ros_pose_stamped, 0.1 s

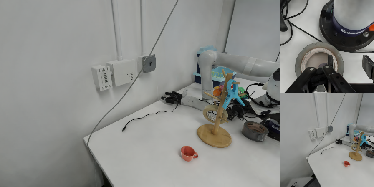R 464 -326 99, -3 -52 -85, -100 3 2, 53. Camera 439 472 547, 71 -54 -45, -62 -78 -4
pose: {position: {x: 0.4643, y: -0.3260, z: 0.0991}, orientation: {x: 0.672, y: -0.689, z: 0.181, w: 0.201}}
gripper: {position: 0.0525}

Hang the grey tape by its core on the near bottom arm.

pose: {position: {x: 0.4699, y: -0.3245, z: 0.0985}, orientation: {x: 0.670, y: -0.694, z: 0.179, w: 0.191}}
gripper: {position: 0.0523}
